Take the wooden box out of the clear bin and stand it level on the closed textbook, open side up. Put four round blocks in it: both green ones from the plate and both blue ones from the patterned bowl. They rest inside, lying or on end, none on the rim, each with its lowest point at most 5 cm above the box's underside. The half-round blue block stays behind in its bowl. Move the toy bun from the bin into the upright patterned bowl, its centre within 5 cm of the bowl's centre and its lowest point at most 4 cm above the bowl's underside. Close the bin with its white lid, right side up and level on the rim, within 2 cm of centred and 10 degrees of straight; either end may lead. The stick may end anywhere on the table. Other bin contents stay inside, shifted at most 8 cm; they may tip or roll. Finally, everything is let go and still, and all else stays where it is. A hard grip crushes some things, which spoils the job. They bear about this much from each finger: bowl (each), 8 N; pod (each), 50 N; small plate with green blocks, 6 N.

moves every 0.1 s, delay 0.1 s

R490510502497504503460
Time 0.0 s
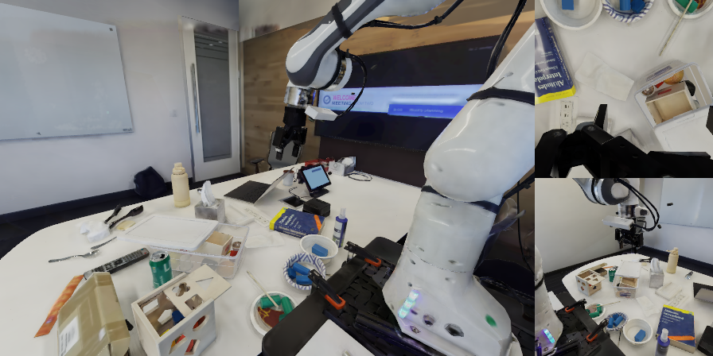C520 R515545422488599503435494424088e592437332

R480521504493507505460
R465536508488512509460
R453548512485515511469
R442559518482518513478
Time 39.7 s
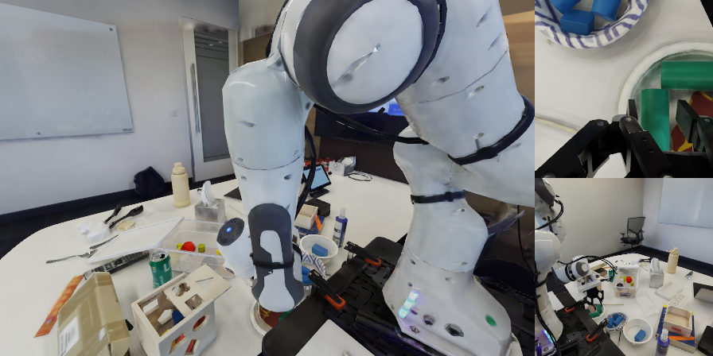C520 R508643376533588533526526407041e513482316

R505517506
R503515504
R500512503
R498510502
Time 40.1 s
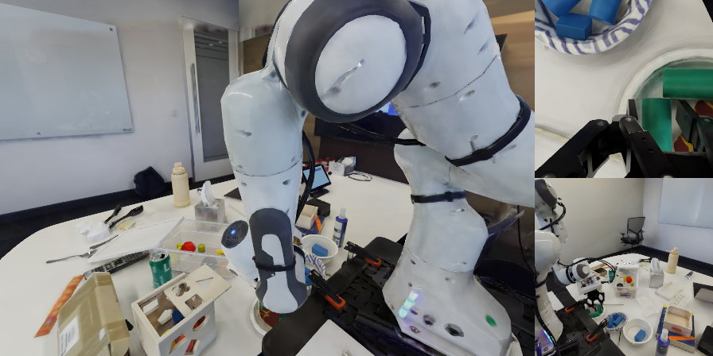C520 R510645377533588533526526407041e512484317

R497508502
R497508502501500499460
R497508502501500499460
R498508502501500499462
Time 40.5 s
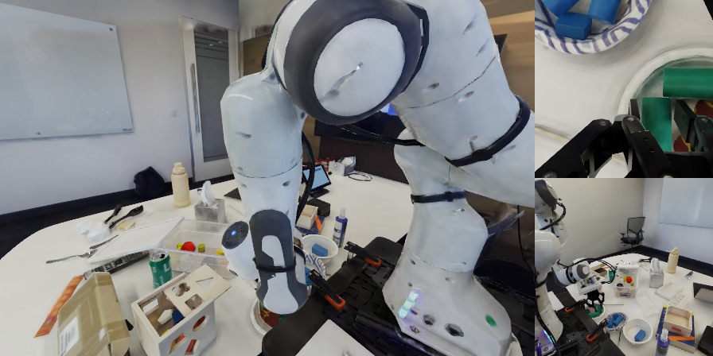C520 R510645377533588534526526407029e512484317

R499506502500500499471
R499506502500500499472
R499506502500500499472
R499506502
R499506502
R499506502
R499506502
R499506502
R499506502
R499506502
R499506501
R499506501
R499506501
R499506502
R499506502
R498492500
R496479499
R495461498
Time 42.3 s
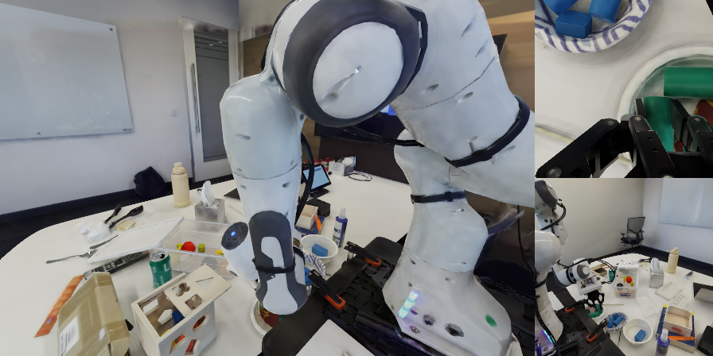C520 R509645377533588534526526407028e513483316

R494443496
R499438497499502499490
R506439497497503499490
R515451507495505499490
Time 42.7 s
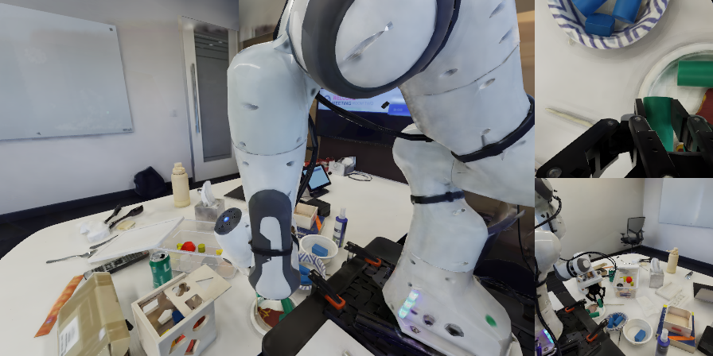C520 R505633379532588535526527407028e517475317

R521461518493506499490
R527468536491509500490
R530473549489511500490
R534473565486513500490
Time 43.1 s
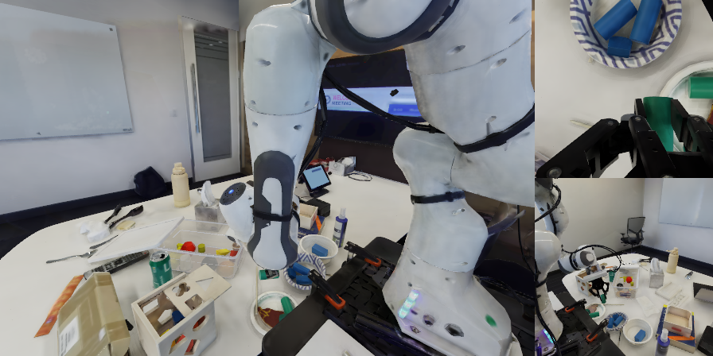C520 R511624392535590527519521404028e522466329

R535472574484515501490
R533474580483516502490
R529476583482517503490
R526483582482517503490
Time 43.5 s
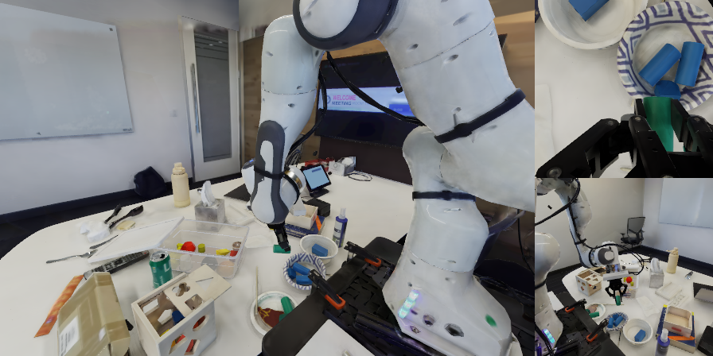C520 R523619416537592510505509401028e526463350

R523489581482517503490
R520495581483517503490
R519501582483517502490
R518506584483517501490
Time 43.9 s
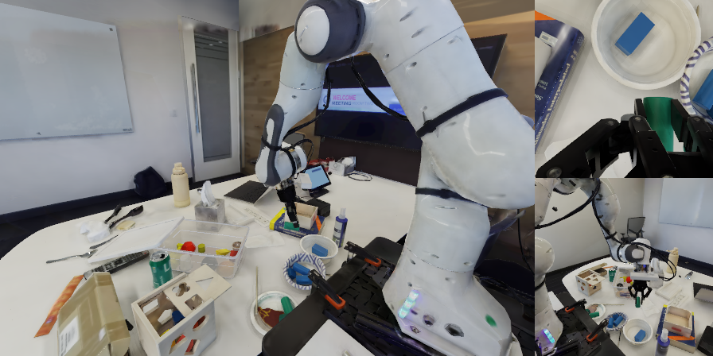C520 R534614442534593489486493401028e534466373

R518510586483517501490
R516512586483516501490
R513512584484515501490
R503512559488510501490
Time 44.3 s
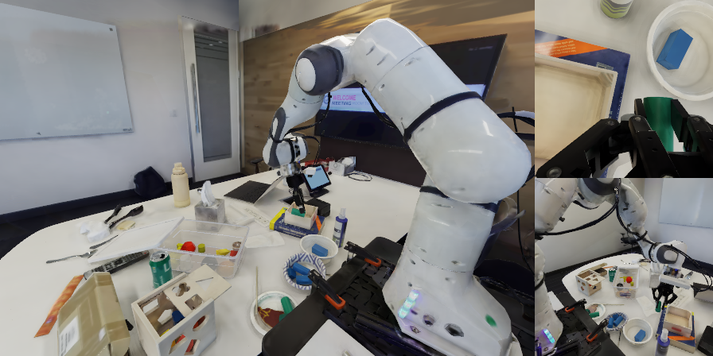C520 R545614468529590469469478408028e541480393

R498511553490508502490
R495509548490507502490
R494505543491506501490
R496505540492506501490
